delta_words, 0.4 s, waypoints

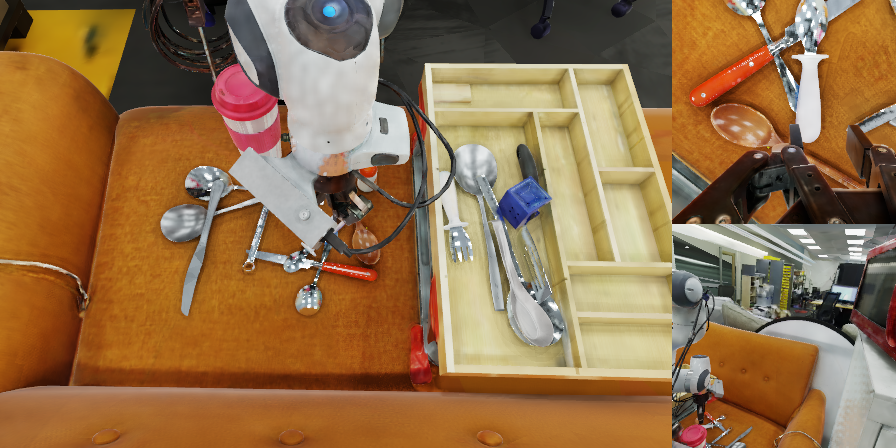R -12 561 314, -2 100 7, -72 -6 70, 37. Camera 634, 0 89 46, 100 0 0

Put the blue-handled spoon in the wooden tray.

R right 7 down 13 tipnear 1 tipright 1 open 1
